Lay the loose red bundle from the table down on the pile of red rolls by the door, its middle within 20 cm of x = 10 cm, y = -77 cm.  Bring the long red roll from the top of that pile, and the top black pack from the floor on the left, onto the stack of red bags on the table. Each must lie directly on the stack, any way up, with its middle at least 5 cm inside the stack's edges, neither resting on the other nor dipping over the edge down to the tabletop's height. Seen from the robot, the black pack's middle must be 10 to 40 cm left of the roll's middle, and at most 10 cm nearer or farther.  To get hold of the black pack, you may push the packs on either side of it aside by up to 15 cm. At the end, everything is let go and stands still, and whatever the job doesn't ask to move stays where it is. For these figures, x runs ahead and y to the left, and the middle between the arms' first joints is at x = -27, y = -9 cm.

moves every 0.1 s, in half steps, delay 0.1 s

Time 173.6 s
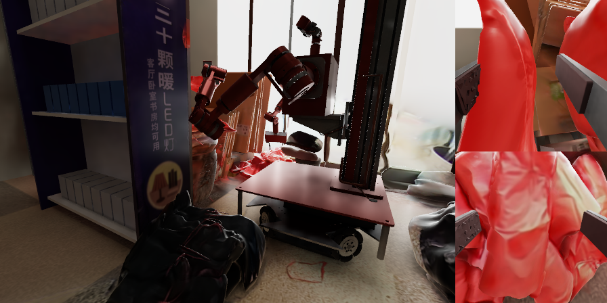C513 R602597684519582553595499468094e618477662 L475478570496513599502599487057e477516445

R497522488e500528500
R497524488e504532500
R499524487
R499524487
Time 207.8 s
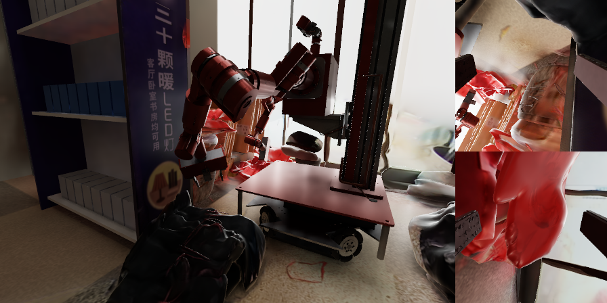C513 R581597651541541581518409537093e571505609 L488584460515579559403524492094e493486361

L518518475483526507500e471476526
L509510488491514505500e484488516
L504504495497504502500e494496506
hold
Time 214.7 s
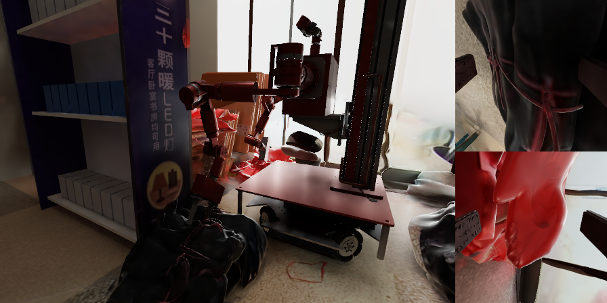C513 R581597651541541581518409537093e571505609 L473617435470582451542557570093e476491460

L497522490
L497512495500500500460
L501502497500500500460
L500500500500500500460
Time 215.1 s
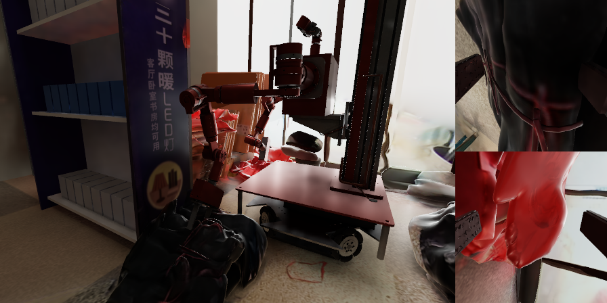C513 R581597651541541581518409537093e571505609 L473620434470582452542557571077e477494459

L500500500500500500460
L499500498500498500460
L500500500500500500460
L500500500498500501460
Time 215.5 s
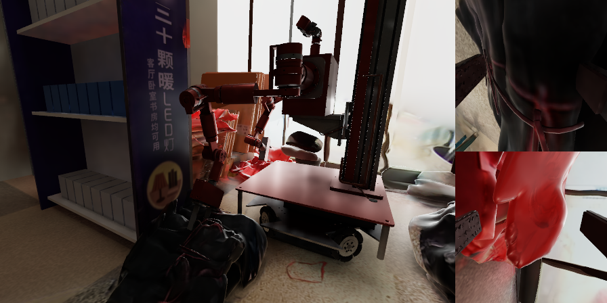C513 R581597651541541581518409537093e571505609 L473620434470582452542557571075e476493459

L519458496497496502490
L538416494496492500490
L541404494493490500490
L538404498494488501490
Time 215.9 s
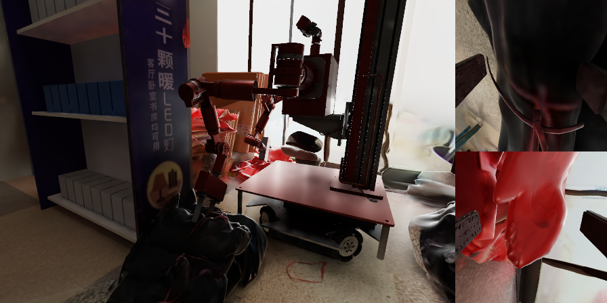C513 R581597651541541581518409537093e571505609 L478608432472580448539559570075e476486460

L539404500494490501490
L540402502494490501490
L538402505494488501490
L538402505493488500490
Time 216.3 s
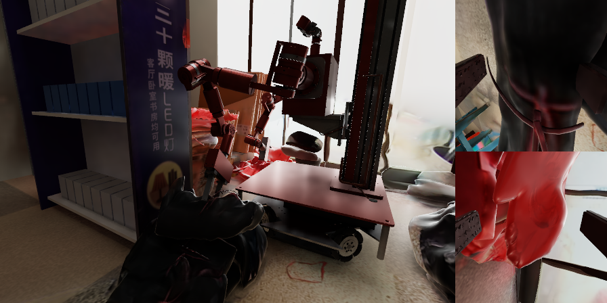C513 R581597651541541581518409537093e571505609 L488584432477577441532563571075e477468461

L539404507493488500490e507438484
L538402510491486501490e508442482
L538404513493484500490
L539404514493484500490
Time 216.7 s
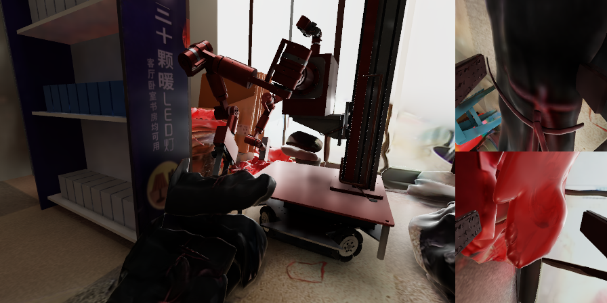C513 R581597651541541581518409537093e571505609 L497563434483573434525568569075e480454458

L538402517490486499490
L537402520490484499490
L522446513496490500490
L506488503e496502493
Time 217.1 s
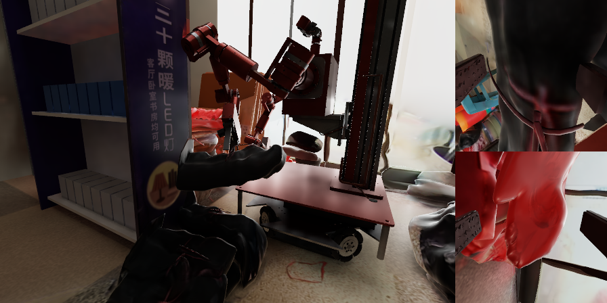C513 R581597651541541581518409537093e571505609 L503546438490570429518571568075e483444456

Le492510495
hold
hold
hold
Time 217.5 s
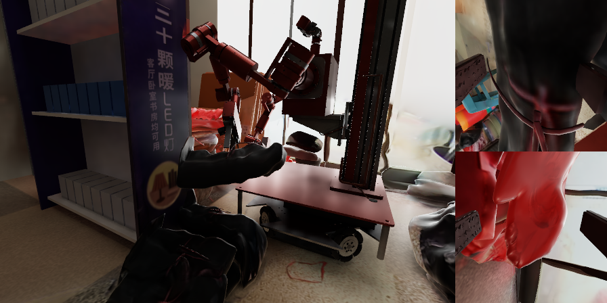C513 R581597651541541581518409537093e571505609 L503545438490570429518572567075e483444455

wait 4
L501502506503502498490e498500497
L503506524511508491490e496496489
L506510550520516483490e495490480
L511508575532524479490e493486469
L515502596543532475490e491482457
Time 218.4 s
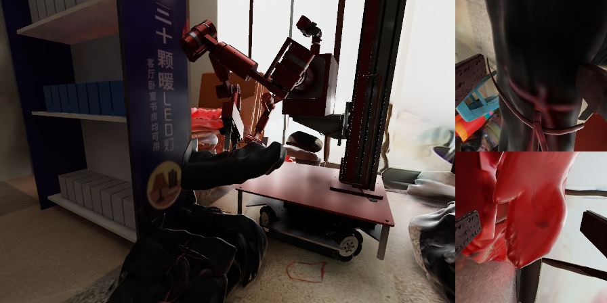C513 R581597651541541581518409537093e571505609 L505547448491581441534558574075e482443451

L520490616549540473490e490482448
L523472633556546476490e491482442
L523450642561552481490e492482435
L526426647566556486490e493484430
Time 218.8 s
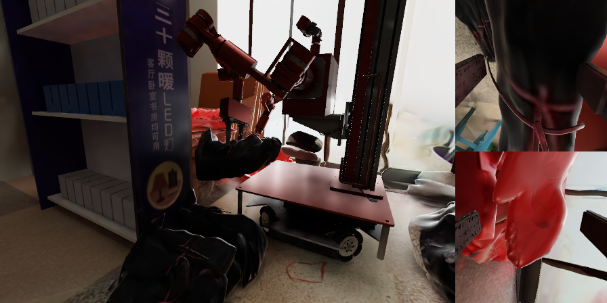C513 R581597651541541581518409537093e571505609 L509542476494598482569517571075e480439439

L531400647569562494490e495488429
L533376634568562501490e498490429
L536358620570560508490e499494428
L537348599566556514490e500498433
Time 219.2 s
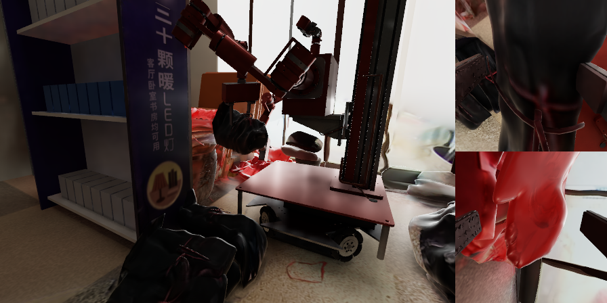C513 R581597651541541581518409537093e571505609 L516517505499594535594489531075e479437425

L538344575562552522490e501500439
L537348555558544524490e502502445
L535364535550536522490e502504452
L530386519540530521490e503504461
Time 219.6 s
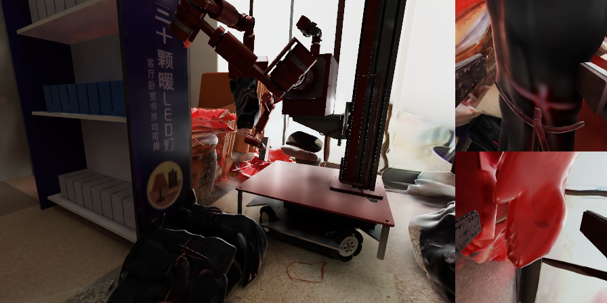C513 R581597651541541581518409537093e571505609 L524485518504571571600500494075e479437413

L524416509529520518490e503504473
L514450504518510510490e501502486
L504482502506504503490e500502493
L501496502
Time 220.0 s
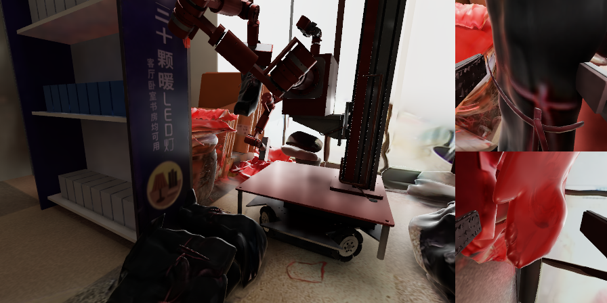C513 R581597651541541581518409537093e571505609 L528474519506561579598510484075e480438408

hold
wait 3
L495496508e501500502
L482490529505496501490e502496511
L466486557511492503490e502490522
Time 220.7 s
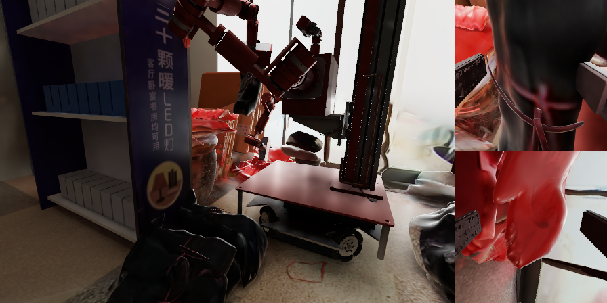C513 R581597651541541581518409537093e571505609 L526472522505559581598511486075e480437410

L448482582514490504490e505486532
L429482600516490507490e507482543
L413486612517488513490e509480550
L398490618518488519490e512480560
